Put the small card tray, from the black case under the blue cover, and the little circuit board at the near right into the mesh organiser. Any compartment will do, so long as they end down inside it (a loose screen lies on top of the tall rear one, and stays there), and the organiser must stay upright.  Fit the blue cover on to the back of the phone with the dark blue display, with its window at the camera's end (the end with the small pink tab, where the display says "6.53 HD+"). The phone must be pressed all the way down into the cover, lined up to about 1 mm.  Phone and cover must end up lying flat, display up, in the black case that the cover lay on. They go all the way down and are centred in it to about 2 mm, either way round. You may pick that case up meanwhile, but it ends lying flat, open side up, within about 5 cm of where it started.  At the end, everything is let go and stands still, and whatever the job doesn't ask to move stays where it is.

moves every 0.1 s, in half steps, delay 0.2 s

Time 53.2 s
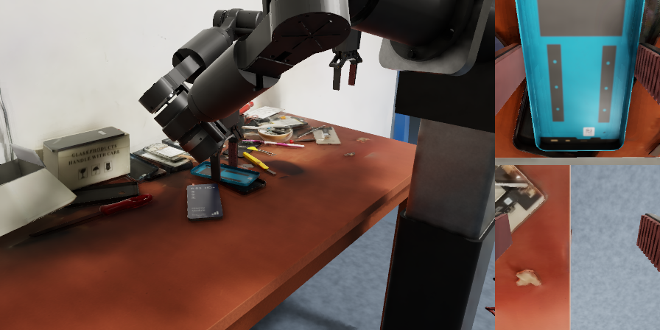C523 R578591616499600499567502575087e630558605 L485619506500600500545500589076e466550432

L500470502
L500482502
L500494502
hold
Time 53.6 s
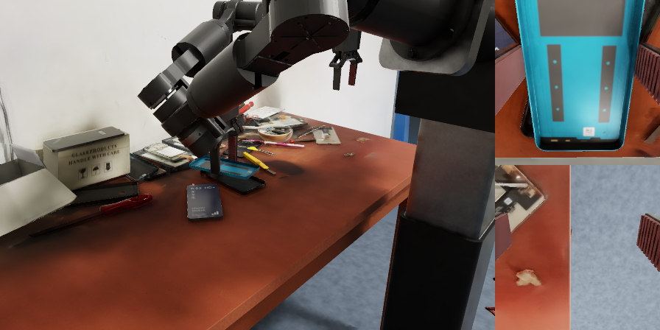C523 R578591616499600499567502575087e630558605 L485614506499600500545501589076e465549433

hold
L484500483500502498500e486506479
L446502437501504494500e459516432
L404502380501506492500e434522376
L376494337500510496500e426514336
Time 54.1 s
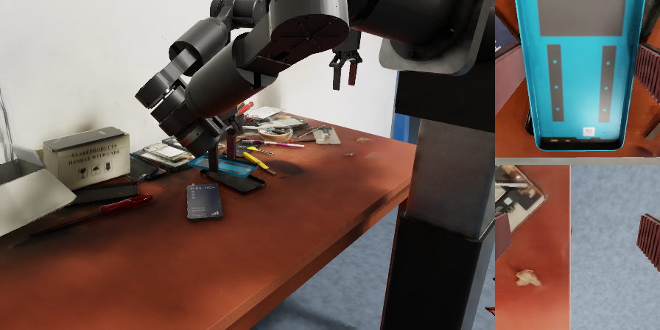C523 R578591616499600499567502575087e630558605 L482613503501600501546499589076e463549429

L373482323500512504500e433498325
L394474339499510506500e451484344
L431478390497506506500e470482398
L474492454e490492457
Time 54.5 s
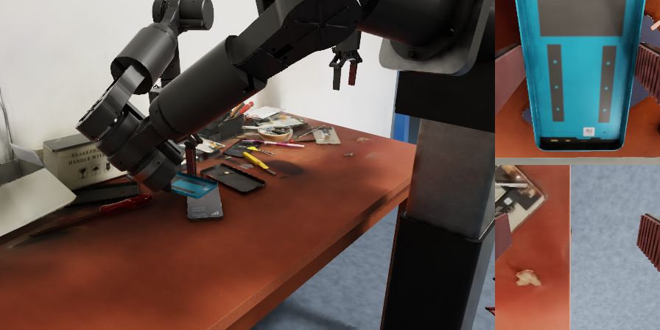C523 R578591616499600499567502575087e630558605 L459611472502600501554498584076e450551401

L493498491
hold
hold
hold
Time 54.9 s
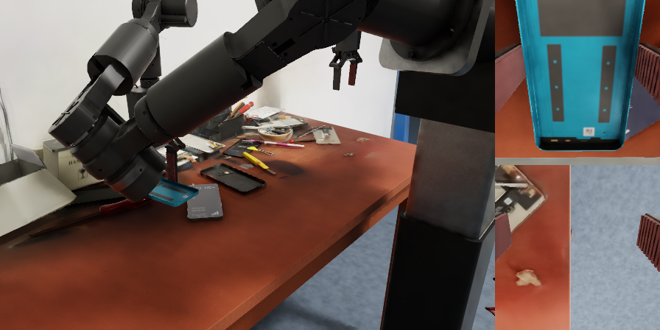C523 R578591616499600499567502575087e630558605 L453608462500600500555500583076e447549390

R497504494500496500500e498500498
R488510479500488498500e495502494
R478520460500478496500e489504489
R470530439502466496500e484508483
R464538419501456494500e480510478
R465542403501448494500e475510474
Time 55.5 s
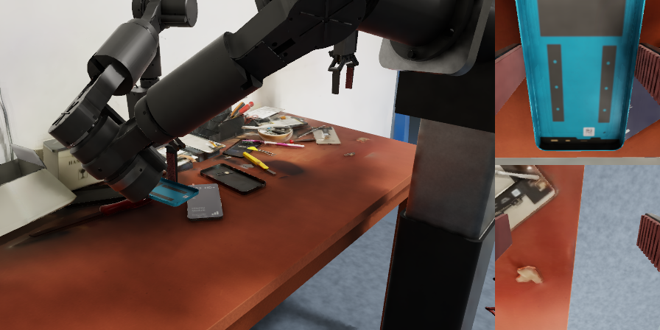C523 R575594611501600499557500582087e629559603 L453608462500600500555500583076e447549390

R468544391499444494500e475510472
R473546380499440494500e475508472
R482544375499436494500e475506474
R494542372499436494500e475504474
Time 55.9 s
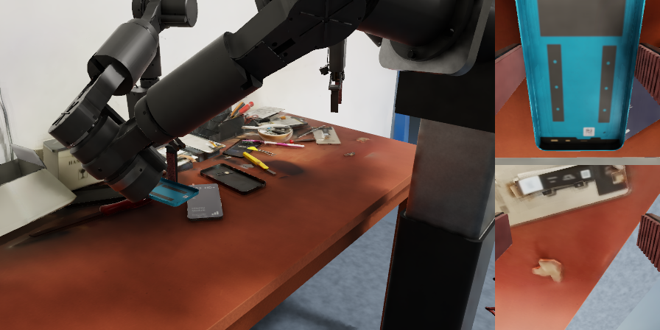C523 R568603590506600501522498597087e624561598 L453608462500600500555500583076e447549390

R504538377500440496500e478504476
R512534388500444496500e480502478
R519528404500450496500e482500482
R523524422498458496500e487500485
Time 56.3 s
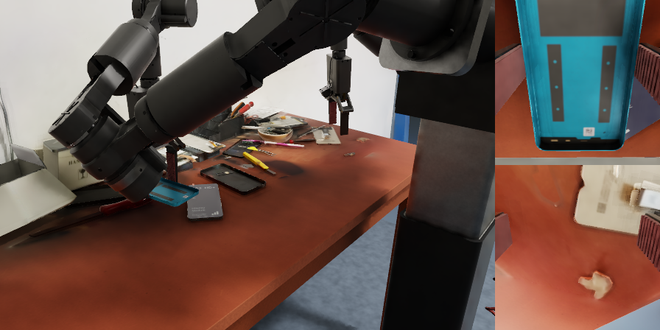C523 R567612565509600504477498597087e619562593 L453608462500600500555500583076e447549390

R519518444498468498500e491500489
R511510467500482500500e493500495
R505502487500494500500e496500496
hold
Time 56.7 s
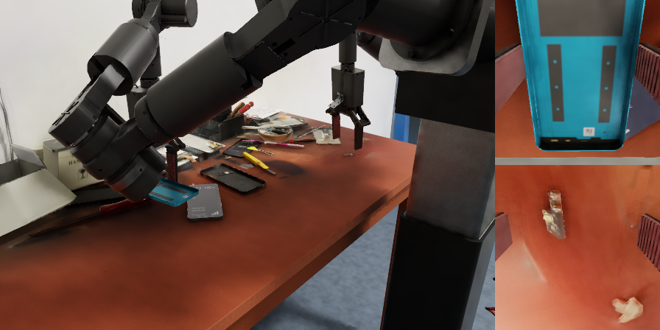C523 R571616550509599505452500588087e617562590 L453608462500600500555500583076e447549390

hold
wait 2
R504502496500496500460
R505504493500494500460
R505504493500494500460
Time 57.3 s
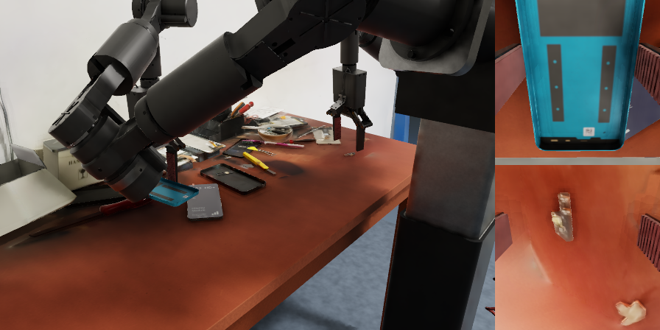C523 R571616549509599505450500586082e617562590 L453608462500600500555500583076e447549390

R505504493500496500470
R506504495500496500490e497488512
R505504493500494500500e496484516
R504506500
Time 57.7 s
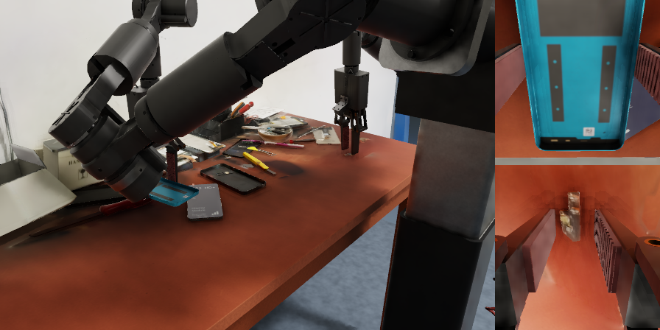C523 R572617547509599505446500584029e617562590 L453608462500600500555500583076e447549390

R502506502
R500506500
R500508500
R500508500e497488512
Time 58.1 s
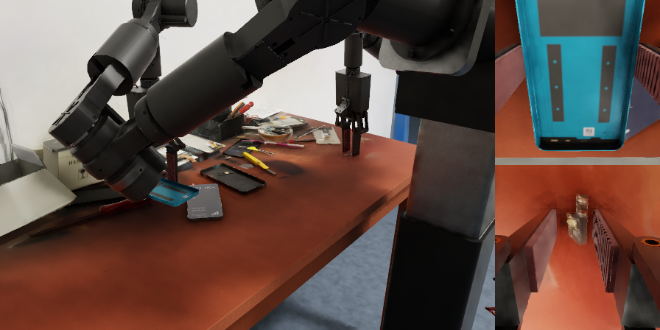C523 R573618546508600505444500583028e617560592 L453608462500600500555500583076e447549390

R500506502e496484516
R498502502502500500482
R500502502500500500482
R500502500500500500488
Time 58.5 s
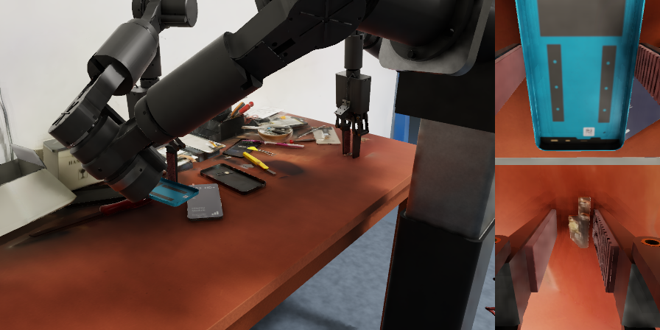C523 R573619546508600505444500583025e617559594 L453608462500600500555500583076e447549390

R502502502
hold
hold
R500488502500500500506
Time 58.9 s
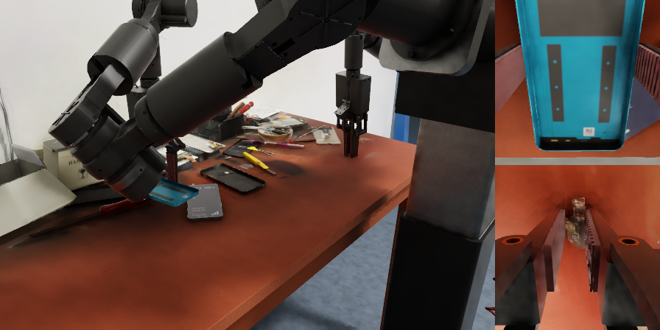C523 R573619546508600505444500583015e616559594 L453608462500600500555500583076e447549390

R500476502
R500472500
R498472500
R498472500e481476512
R498470500e481472514
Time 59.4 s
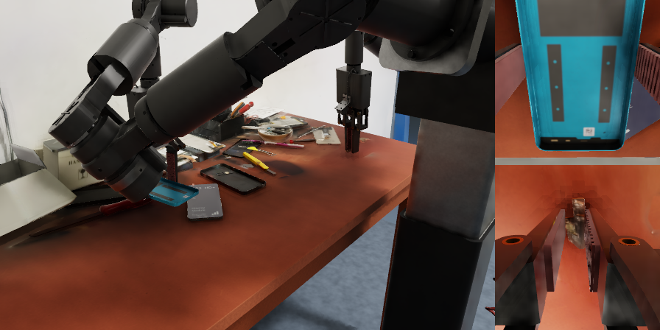C523 R573615547509599506444500583015e614557594 L453608462500600500555500583076e447549390

R498470502
R500474502
R500486500
R498496500
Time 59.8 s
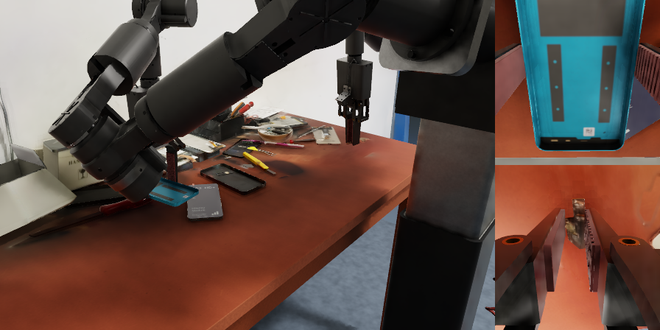C523 R573609546509599505444500583015e611554595 L453608462500600500555500583076e447549390

hold
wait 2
R490500499500504502500e498500498
R463498495499512506500e489498493
R427498493497520510500e481496486
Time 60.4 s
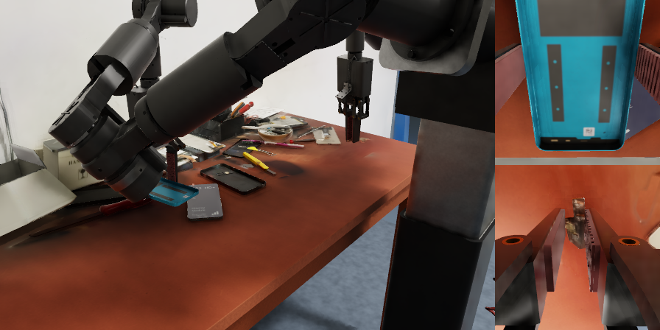C523 R573608546508599506444500583015e610553595 L453608462500600500555500583076e447549390

R389496492496530516500e470494479
R359492495496540520500e461490474
R337488501494546523500e455486466
R324482511494548525500e452484462
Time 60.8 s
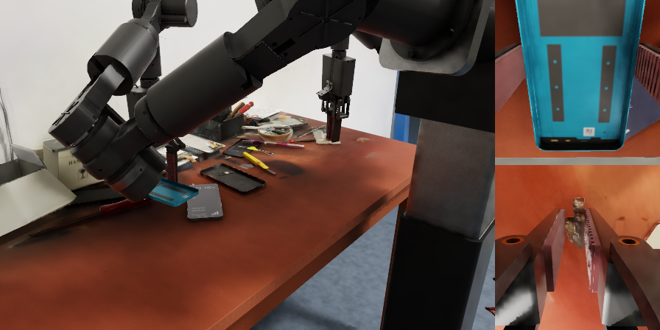C523 R555607546500600503461497592014e606552592 L453608462500600500555500583076e447549390

R315478523494552527500e448480457
R316476533496554526500e445476453
R325478543498552524500e445472447
R338480547498550522500e447470445
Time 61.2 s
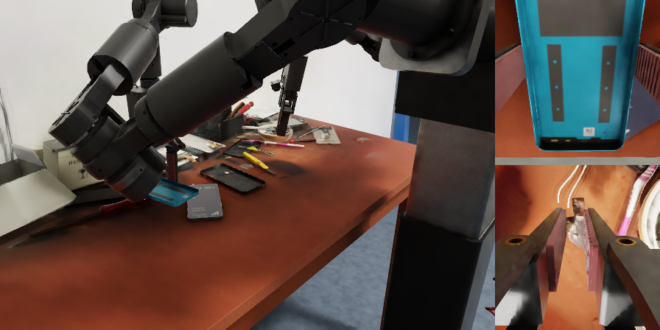C523 R517604549482598503498497600013e595548584 L453608462500600500555500583076e447549390

R356484552500548520500e451466444
R376490552502544518500e453464444
R394494546503538516500e459464444
R413500538505532512500e461464443
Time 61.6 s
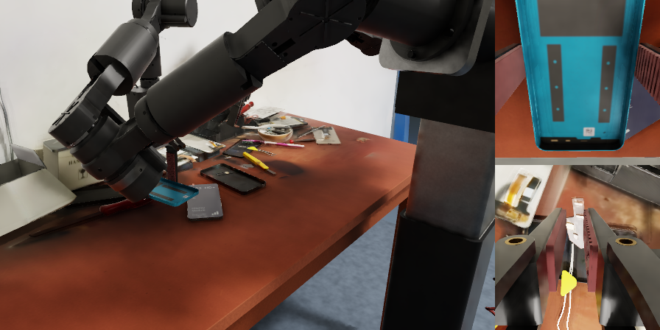C523 R484600561469594512536500593013e585542573 L453608462500600500555500583076e447549390

R430504529505526510500e467464447
R448506521507520507500e474468454
R461506514507514505500e480472460
R473508509504510504500e485478467
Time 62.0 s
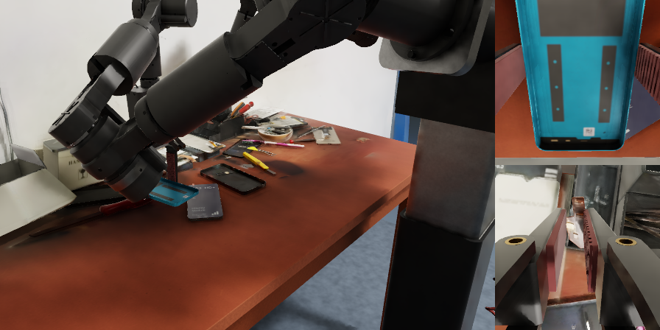C523 R467600569464590523556501583013e577535562 L453608462500600500555500583076e447549390

R480506504504508504500e490484475
R490504501e495490484
R496502498e497496494
hold
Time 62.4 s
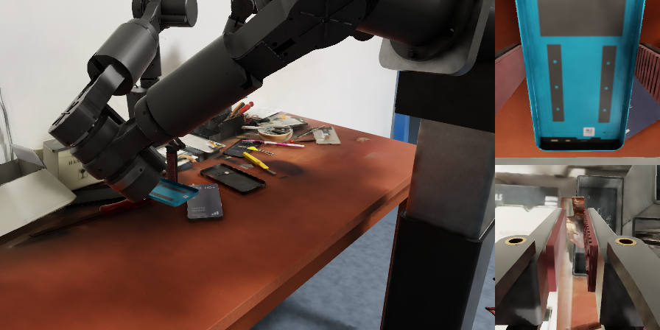C523 R462602571464588529562500578013e574531556 L453608462500600500555500583076e447549390

hold
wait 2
R505510506
R509520509500502500500
R511524511500504500500
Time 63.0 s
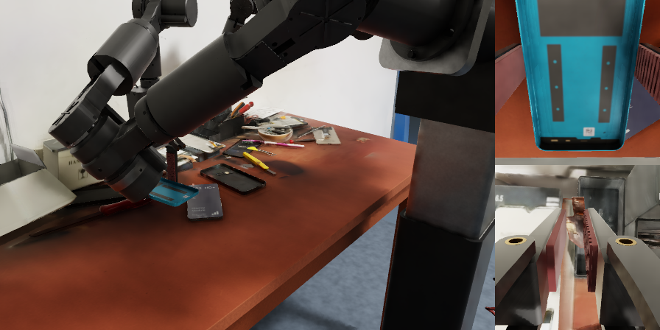C523 R461602571464588529562500578013e574531555 L453608462500600500555500583076e447549390

R511526511
R507516507
R509516507500502500500
R511522509500504500500
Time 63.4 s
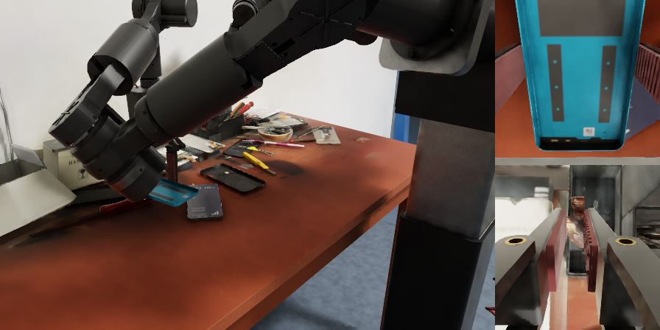C523 R463607572464589529564500577013e575534556 L453608462500600500555500583076e447549390

R511524509
R509524509500502500500
R507518507
R504508504e501498510
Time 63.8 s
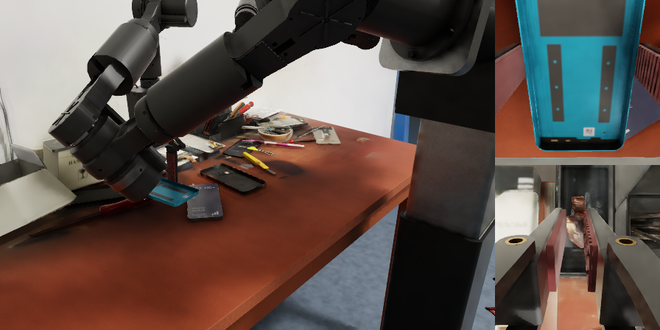C523 R465611573465589530565500576013e577537557 L453608462500600500555500583076e447549390

Re499492508
R502502502500500498514
R502502502500502500509
R502502502500500500506
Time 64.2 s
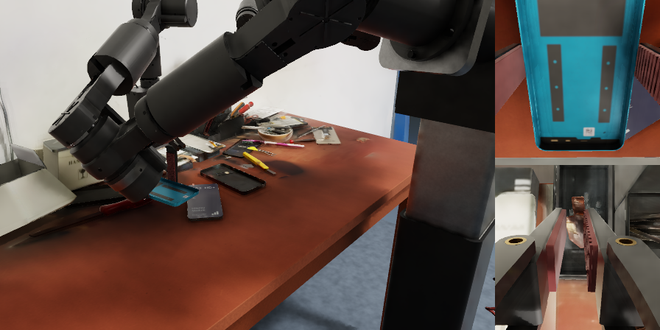C523 R465611574464588530565501576014e578537559 L453608462500600500555500583076e447549390

hold
hold
hold
R500490496
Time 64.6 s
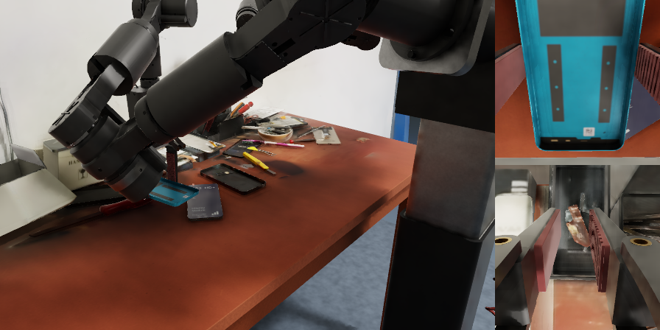C523 R465611575464588531565501576021e578537559 L453608462500600500555500583076e447549390

R499478494
R499478494
R497478494500500500508
R497474492500502500508
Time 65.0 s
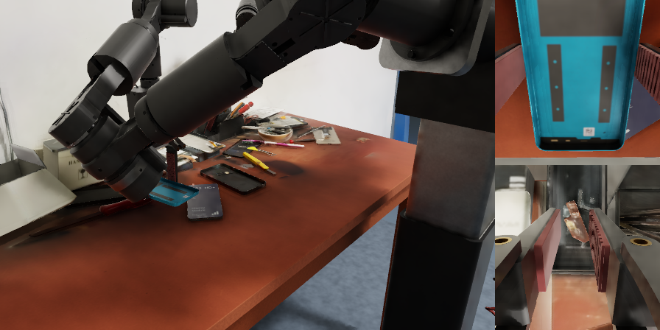C523 R466610574465589530566500575021e577536559 L453608462500600500555500583076e447549390

R495470490500500500506
R495472490
R497480492
R498490496
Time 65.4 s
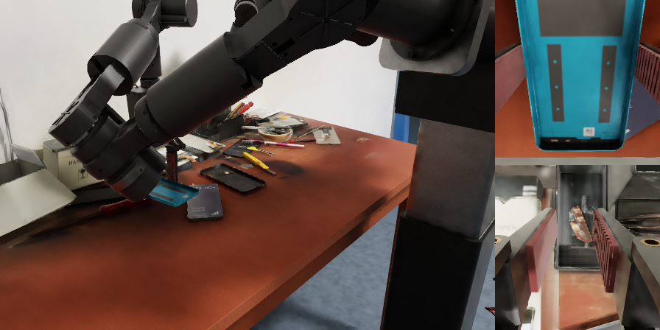C523 R466605573465589531566500575028e576534559 L453608462500600500555500583076e447549390

hold
hold
hold
hold
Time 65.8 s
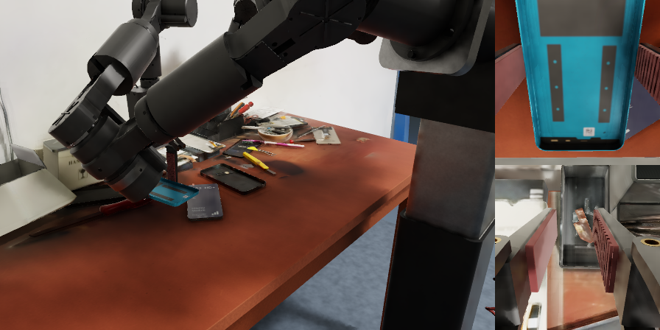C523 R465603572465589531566500576028e576533558 L453608462500600500555500583076e447549390

R499500492500496500500e502502500
R501500466500484496500e500500500
R500502432499468492500e498492498
R505506405499456488500e496488498
R511502384497446484500e494484499
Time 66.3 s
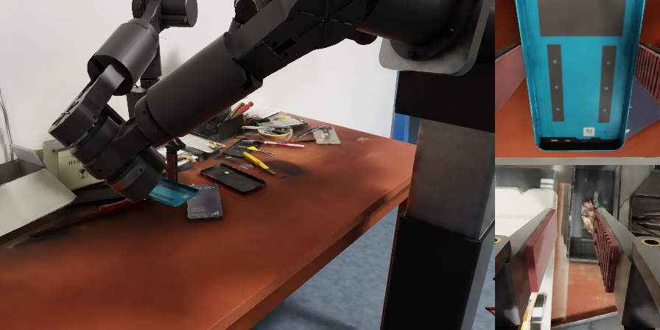C523 R465604567465589527558498581028e576533558 L453608462500600500555500583076e447549390

R522502373497438484500e494482499
R532502370497434484500e496484502
R541502376497432486500e496482500
R547502383497436486500e496482502
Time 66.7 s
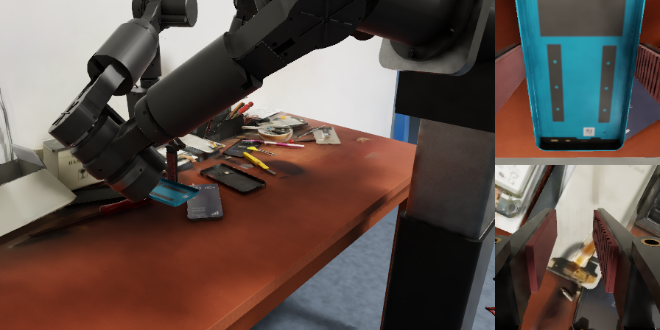C523 R468604542466594510518496598028e574530558 L453608462500600500555500583076e447549390

R551502399497442488500e496482500
R544498417497450492500e496486500
R537500442497462492500e498490500
R523500466498480496500e498492498
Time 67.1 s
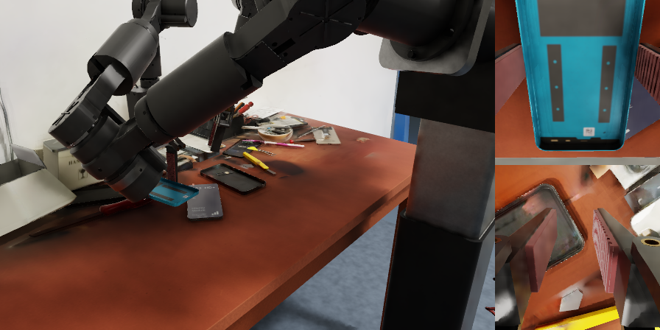C523 R478605518474596494471498596028e574527558 L453608462500600500555500583076e447549390

R509498485498494498500e500498502
hold
hold
hold
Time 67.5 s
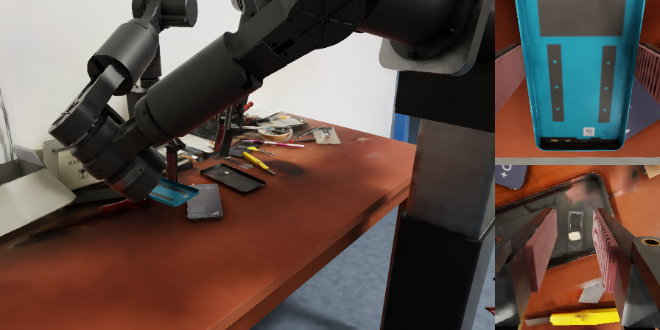C523 R483605512478597489458501591028e573525558 L453608462500600500555500583076e447549390

hold
R502522502e504512502
R508562503e512532503
R512572503e514536503
R508540501e508520501
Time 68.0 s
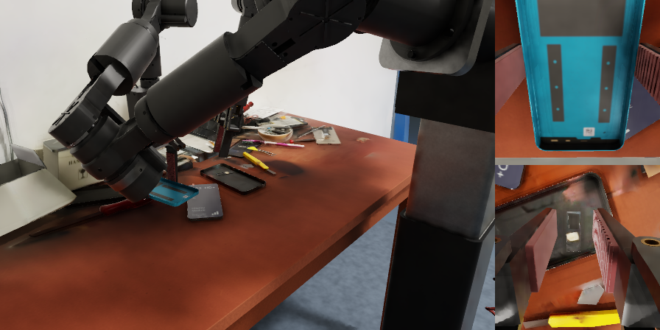C523 R482607512478597489458501591028e574526558 L453608462500600500555500583076e447549390

R502510500
hold
hold
hold
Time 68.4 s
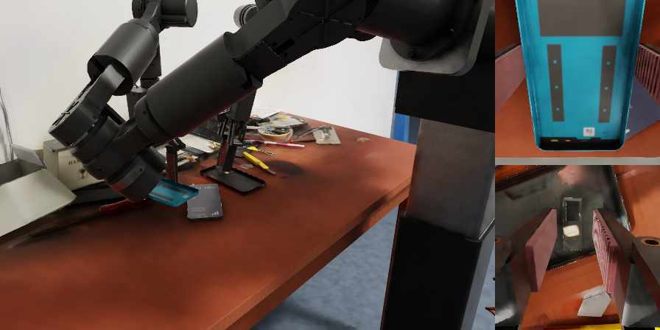C523 R484615513479597489458501591028e575531558 L453608462500600500555500583076e447549390

R500504498
R500508496
R500512498
R500512498
R500510498
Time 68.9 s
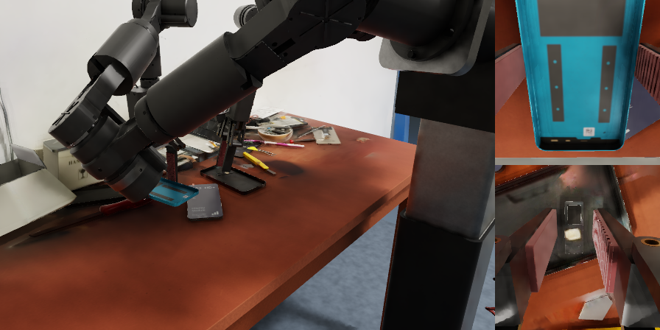C523 R484616512478597489458500591028e575531558 L453608462500600500555500583076e447549390

R500508500
R500506500
R500506500
R500508500
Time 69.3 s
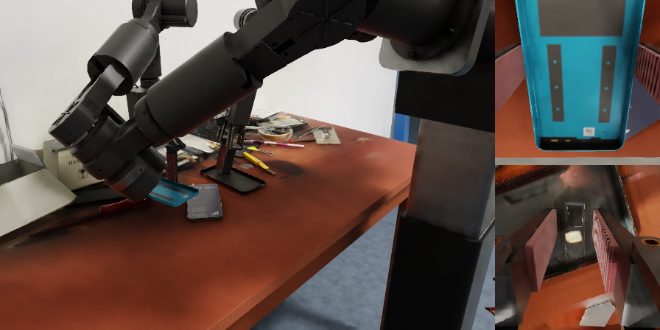C523 R484617512478597489458501591028e575531557 L453608462500600500555500583076e447549390

R500508500
R500504500500500500495
R502502500500502500495
R502502502502502500495
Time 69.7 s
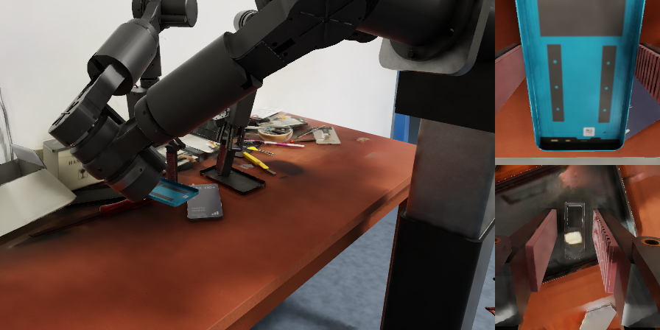C523 R483618512478597489458501591027e575532557 L453608462500600500555500583076e447549390

R502502502502500500491
R502502500500500500491
R502502500500500500491
R500502502500500500493
